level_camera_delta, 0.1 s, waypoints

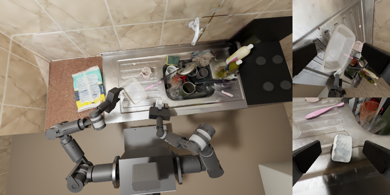R 107 1044 149, 7 72 69, 99 1 -10, 79. L -199 926 215, 28 79 55, 35 -61 71, 86. Camera 1090, 0 98 20, 100 0 0

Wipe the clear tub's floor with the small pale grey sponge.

R499518498501499499499 L500500500500500500500
